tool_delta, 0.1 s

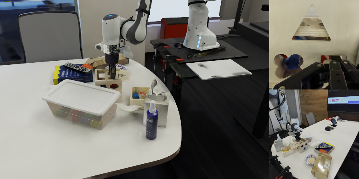R -112 668 1195, 1 100 -1, 15 -1 -99, 0. Camera 786, 0 52 86, 100 -1 0

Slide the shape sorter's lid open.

R523497490501500502501
